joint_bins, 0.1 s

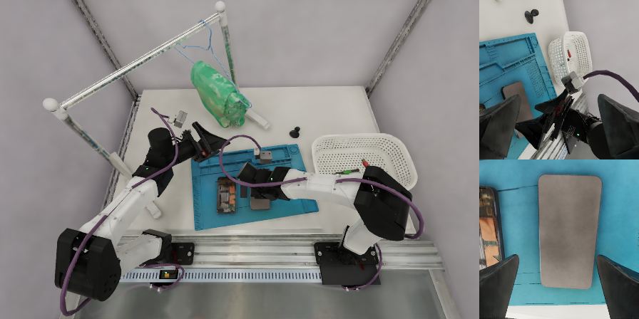R joints 60 95 58 -30 24 56, 211 -20 49, 52 10 -85, 2 -99 -10, 90. L joints -14 65 37 12 36 -54, 297 107 223, 62 -76 -21, -22 -43 88, 90. Camera -111 27 851, 49 2 -87, 0 -100 -2

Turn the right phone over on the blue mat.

128 128 129 128 128 128 255 128 128 128 128 128 128 254
